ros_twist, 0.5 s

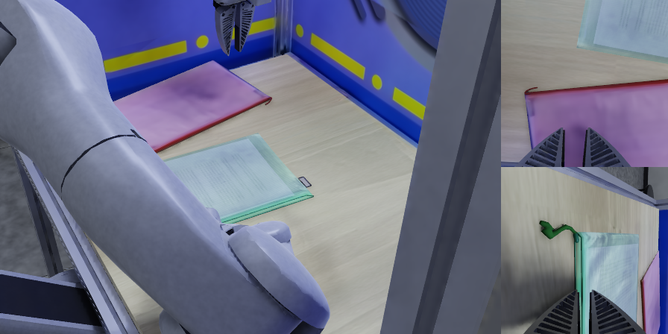R 238 20 20, 0 81 -59, 0 59 81, 11. L 502 360 175, -3 14 -99, -99 -16 0, 22. Camera -5 -750 788, 35 71 -61, 90 -44 0

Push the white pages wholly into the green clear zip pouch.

right_twist: {linear: {x: 0.000, y: 0.000, z: 0.000}, angular: {x: 0.00, y: 0.00, z: 0.00}}
right_gripper: {position: 0.011}
left_twist: {linear: {x: 0.000, y: 0.017, z: 0.002}, angular: {x: -0.01, y: 0.00, z: 0.02}}
left_gripper: {position: 0.024}
